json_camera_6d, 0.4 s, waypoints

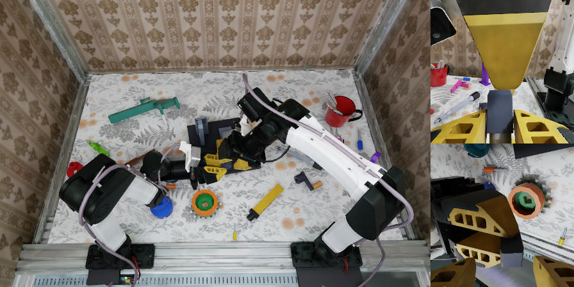R 39 51 822, -56 51 65, 83 33 46, 44. L 20 65 848, 99 -9 -12, 0 81 -59, 18. Camera 965, -2 -50 -87
{"right": {"position": [0.039, 0.051, 0.822], "rotation": [-0.021, -0.794, 0.608, 0.828, 0.328, 0.456], "gripper": 0.044}, "left": {"position": [0.020, 0.065, 0.848], "rotation": [-0.147, -0.585, -0.797, 0.000, 0.806, -0.592], "gripper": 0.018}}

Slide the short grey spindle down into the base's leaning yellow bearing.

{"right": {"position": [0.039, 0.055, 0.830], "rotation": [0.002, -0.797, 0.604, 0.847, 0.322, 0.423], "gripper": 0.044}, "left": {"position": [0.020, 0.065, 0.846], "rotation": [-0.153, -0.576, -0.803, -0.005, 0.813, -0.582], "gripper": 0.000}}
